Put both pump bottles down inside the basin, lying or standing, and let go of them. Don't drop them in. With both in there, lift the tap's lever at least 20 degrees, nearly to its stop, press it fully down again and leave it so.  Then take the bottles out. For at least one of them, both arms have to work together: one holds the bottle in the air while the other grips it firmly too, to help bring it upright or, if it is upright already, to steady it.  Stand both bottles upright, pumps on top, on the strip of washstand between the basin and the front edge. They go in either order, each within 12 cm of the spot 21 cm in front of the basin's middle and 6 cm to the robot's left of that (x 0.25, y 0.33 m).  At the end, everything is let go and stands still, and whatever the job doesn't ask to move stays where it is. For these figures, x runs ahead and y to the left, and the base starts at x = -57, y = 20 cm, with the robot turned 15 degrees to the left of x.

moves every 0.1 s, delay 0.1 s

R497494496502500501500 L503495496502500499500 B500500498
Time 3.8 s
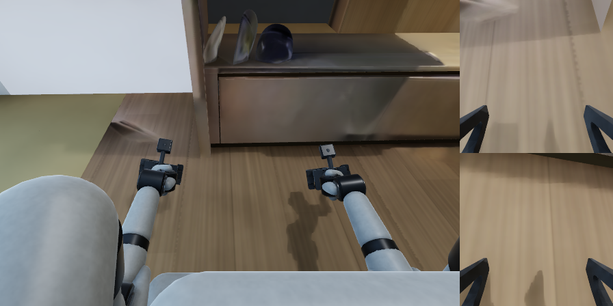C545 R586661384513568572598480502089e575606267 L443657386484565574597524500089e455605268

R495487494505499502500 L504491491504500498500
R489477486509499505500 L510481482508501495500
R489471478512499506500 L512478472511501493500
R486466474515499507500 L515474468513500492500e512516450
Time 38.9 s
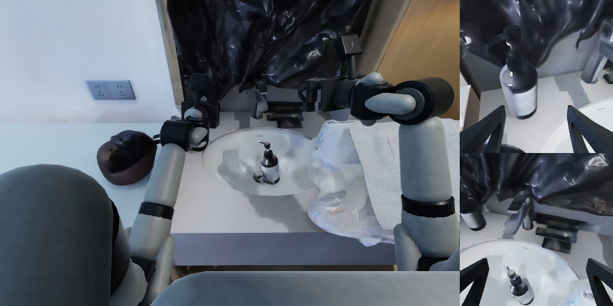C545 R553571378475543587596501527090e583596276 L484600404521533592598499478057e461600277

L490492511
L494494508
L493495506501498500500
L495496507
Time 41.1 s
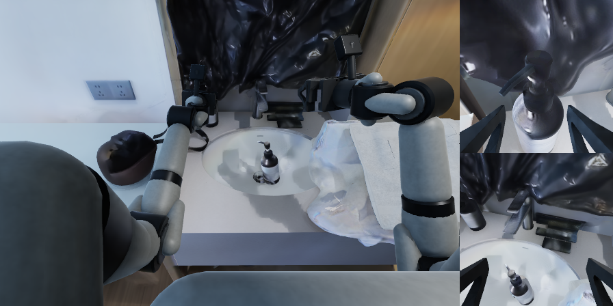C545 R553571378475543587596501527090e583596276 L481602423517532593598500482057e466590291

L504499515
L502498509
L501499506
L501499503501499500460
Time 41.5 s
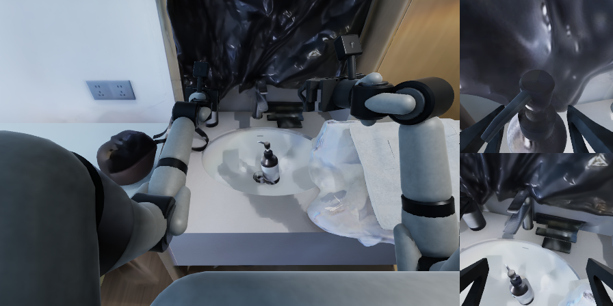C545 R553571378475543587596501527090e583596276 L483603428517532593598500482057e468585296

L500500501500499500460
L500499500500500500460
L499500500500500500473
L498500500500499500473
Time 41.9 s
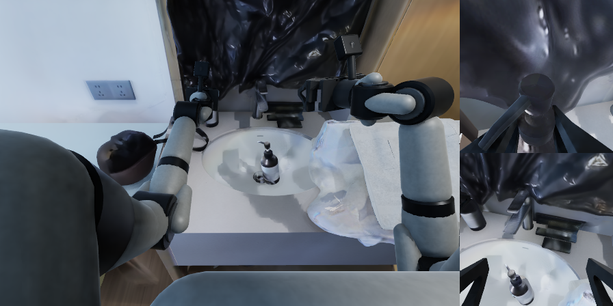C545 R553571378475543587596501527090e583596276 L483603428517531593598500482029e469584297

L498499500500499500473
L499493496
L499487493
L500474483
L501462476
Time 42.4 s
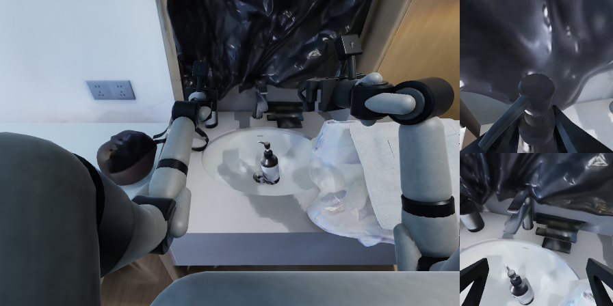C545 R553571378475543587596501527090e583596276 L482601426517533593599499483029e468586295

L502457471
L501462469
L501473475
L502481483
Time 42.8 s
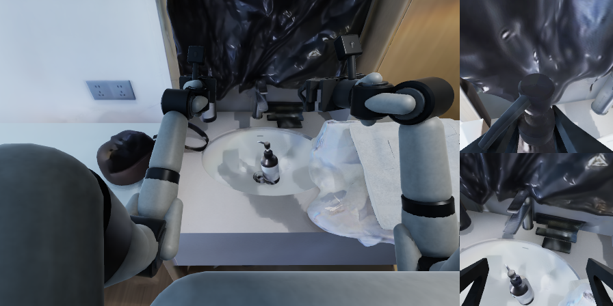C545 R553571378475543587596501527090e583596276 L482586415517532593599499483029e465592289

L502490491
L503492496
L503495499
L503494499
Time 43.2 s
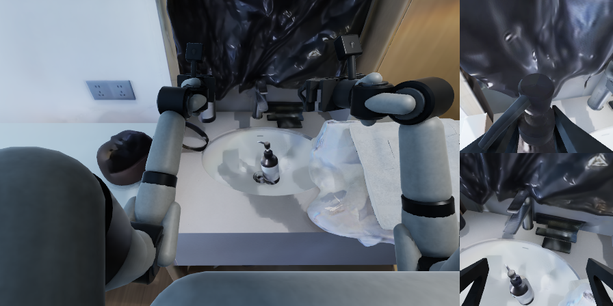C545 R553571378475543587596501527090e583596276 L482584412516532593599499483029e464593287

L503494499
L503494499
L502495500
L501496500
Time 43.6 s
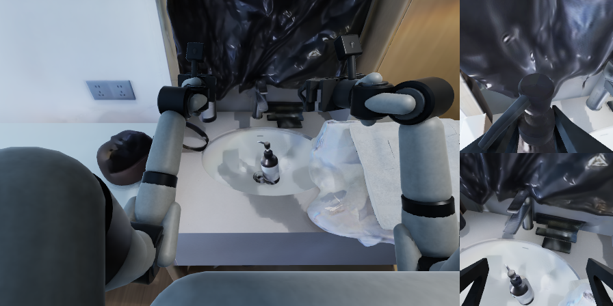C545 R553571378475543587596501527090e583596276 L482584411517532593598499483029e464593287

L500497500
L500497500
L500498501
L501498500
hold
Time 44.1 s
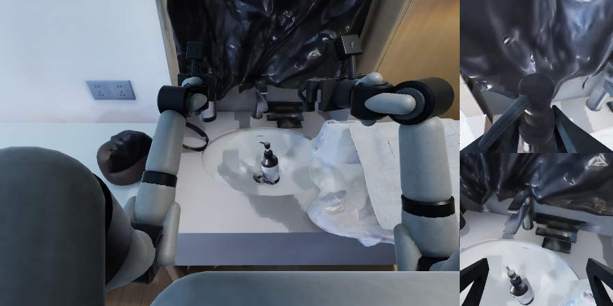C545 R553571378475543587596501527090e583596276 L482583411517532593598499483029e464593287

hold
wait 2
L504502497500503501490
L508505494500505501490
L516512487499510501490
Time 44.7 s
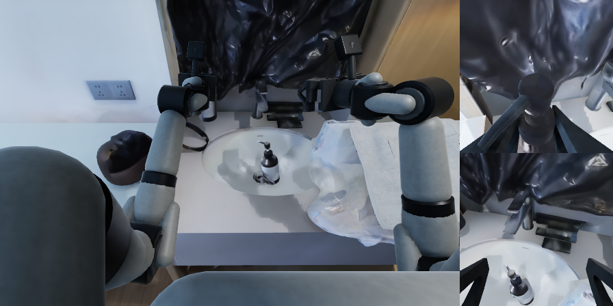C545 R553571378475543587596501527090e583596276 L483583411518531593598500481029e463593287

L523518482498513501490
L526521480498515501490
L525521480499515501490
L519516484500512501490
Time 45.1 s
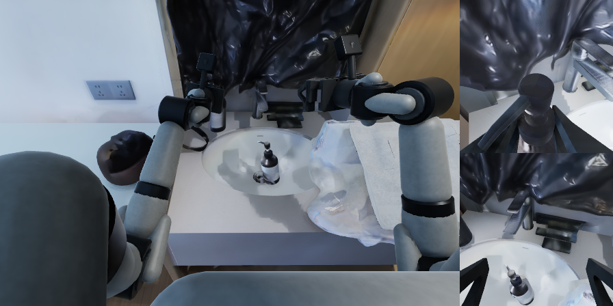C545 R553571378475543587596501527090e583596276 L493590404534534588593501464029e458595283

L518519486500511501490
L519523487500512501490
L519525487499511501490
L515530489498510501490
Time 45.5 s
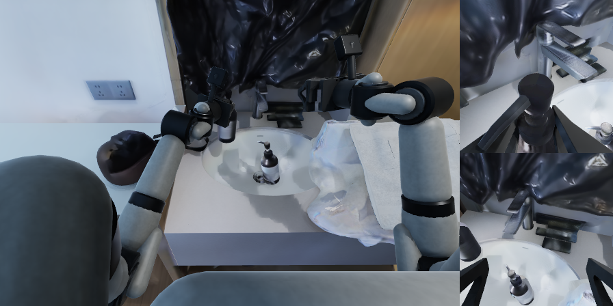C545 R553571378475543587596501527090e583596276 L501597398548535581586502449029e454596279

L515532491499510501490
L516534491499510501490
L516535490499510502490
L516534490499510502490
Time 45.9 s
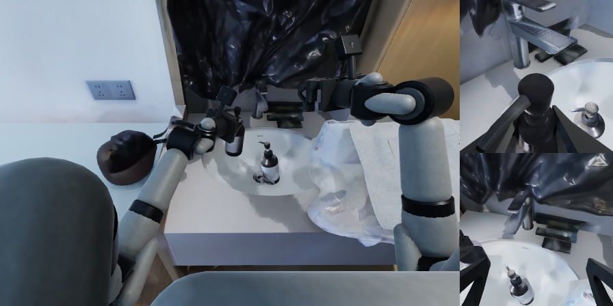C545 R553571378475543587596501527090e583596276 L508609394558537573578503437029e452596277

L515533491499509502490
L515533493500508503490
L516532494500507504490
L514524496500505504490
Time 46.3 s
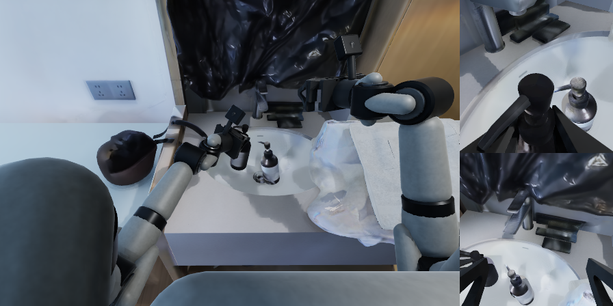C545 R553571378475543587596501527090e583596276 L514621391564540566570505429029e452596276

L514517499500503503490
L512513502501502504490
L510513502501501504490
L508510501
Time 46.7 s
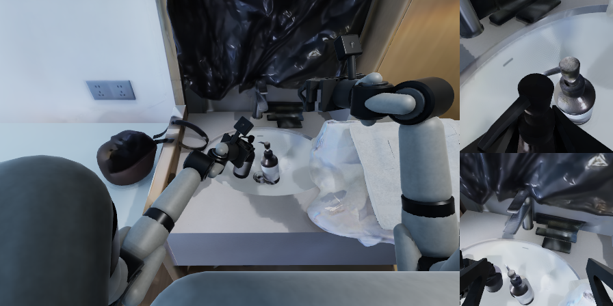C545 R553571378475543587596501527090e583596276 L519632390564545562566509425029e455596278

L505508502501500502490
L504507501
L504506501501500502490
L504505502
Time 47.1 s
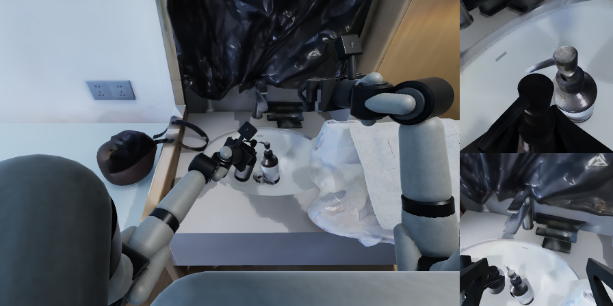C545 R553571378475543587596501527090e583596276 L520636390563547562566511425029e457596279

L504505501
L503502501
L503503501
L503504501
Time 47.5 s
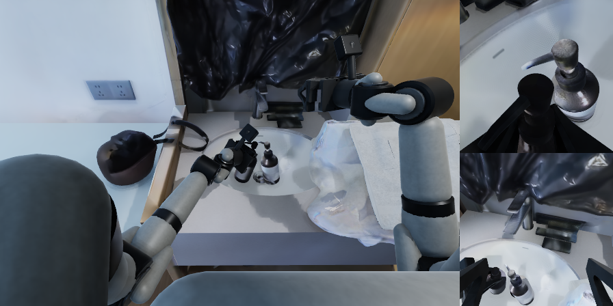C545 R553571378475543587596501527090e583596276 L521638390562548562566512425029e458596280

L502503501501500501527
L500502500500500501527
L500502500500500500523
L499504498499500500505
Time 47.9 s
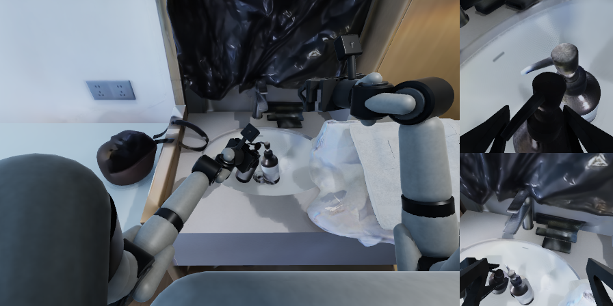C545 R553571378475543587596501527089e583596276 L522638390562547563565513425051e458596280

L499505498
L499504498
L500503499
L500502499
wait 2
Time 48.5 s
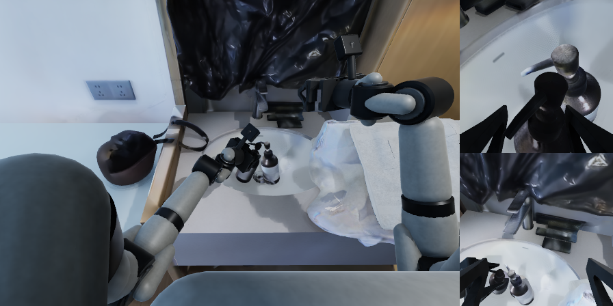C545 R553571378475543587596501527089e583596276 L522638391562547563565513425053e458596280

hold
R500500501500500500460 L496498496500500500515
R499501501500500500460 L492495492500500500515
R493507505501501500460 L484488485500500500509
R488511510502503500460e485507499 L477486479
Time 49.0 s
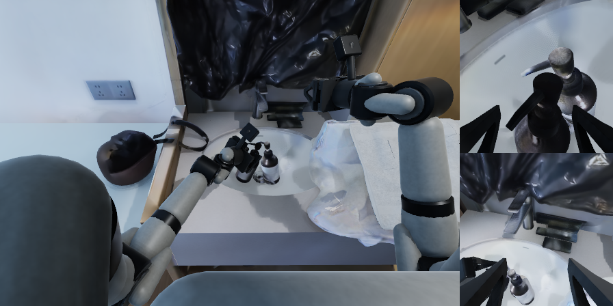C545 R552572378475542587596501527047e582596276 L521635389563546563565514425067e456597278

R492509508501503500462e484507500 L482492483
R487511509501502502477 L480491486
R482515513503502501500 L477484484
R482519514502503501500 L477479484
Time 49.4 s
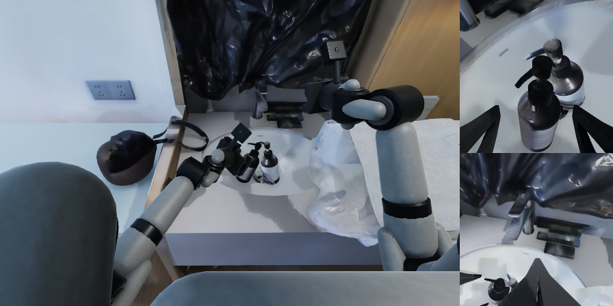C545 R547576382478540589597500524000e577598276 L514630382563546562565513425067e448597272

R485520515502504501500e473510497 L476481485
R481519518503505501500e467510498 L477481483
R477519514502502503500 L480483486
R482517515502503502500 L485489490
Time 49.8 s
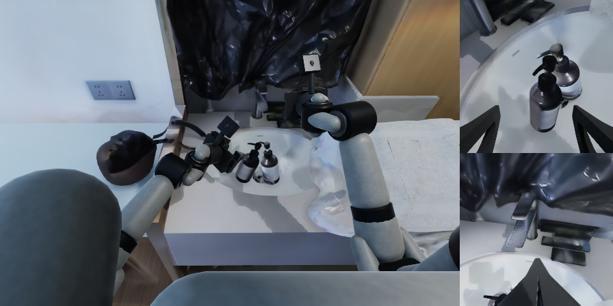C545 R539584389481537591598500520000e569601276 L505620377562545564566514426067e439595266

R487514517503504500500e475503501 L491494491
R486514515502503500500e472503501 L493494493
R486507508 L496497495
R492505508 L498500497
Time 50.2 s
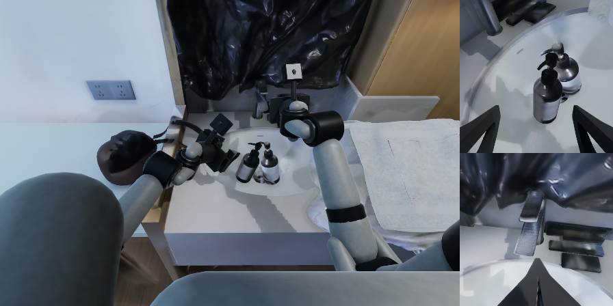C545 R534590394485534593599500516000e561602276 L502617374562546564566514426067e435593263

R493505510 L500501498
R493506510e479500501
R493501509502500500500e476501500
R492501507
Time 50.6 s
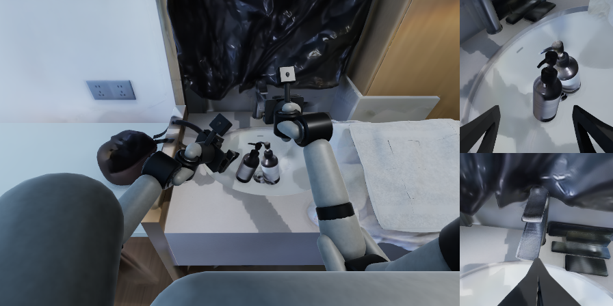C545 R532592398486534593599500515000e556602277 L501617374562546563566514426067e435593263

R495505504
R497505504
R496502506e487499501
R496502507e485498502
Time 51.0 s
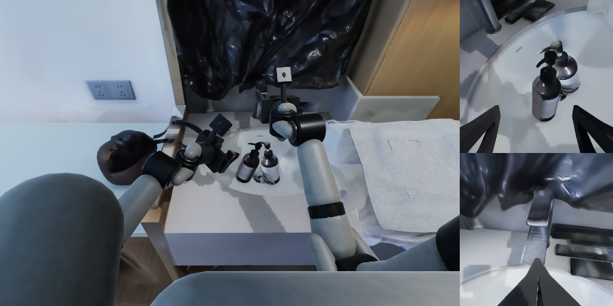C545 R530594400486533593599500515000e553602277 L501617374562547563565513425067e435593263

R496500504
R498501502
hold
hold
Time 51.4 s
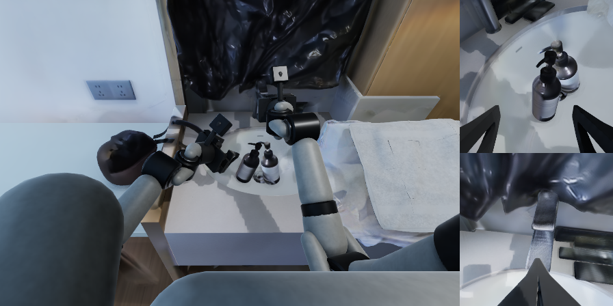C545 R528594402485533593599500516000e549601278 L501617374562547563565513425067e435593263

hold
hold
hold
hold
